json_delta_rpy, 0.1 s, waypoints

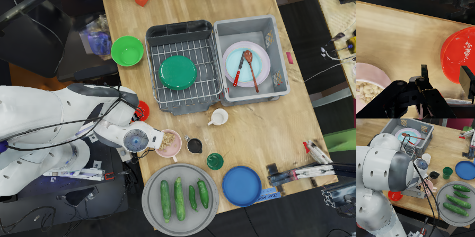R 309 61 129, -8 26 -96, -25 93 27, 42. Camera 442 -86 1114, 3 15 -99, 98 -18 0

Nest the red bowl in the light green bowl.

{"arm": {"position": {"x": 6.9, "y": 15.9, "z": -7.2}, "rotation": {"roll": 2.0, "pitch": 0.5, "yaw": -1.5}, "grip": 0.48}}
